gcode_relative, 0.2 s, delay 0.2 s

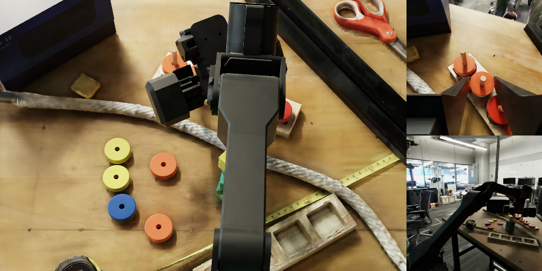R 633 11 39, 64 32 -70, 44 -90 0, 36. Camera 129 8 779, 48 0 -88, 0 -100 0

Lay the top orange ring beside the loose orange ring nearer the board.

G91 G1 X0.0 Y0.1 Z0.8 A0.2 B-0.2 C0.0 S27.7
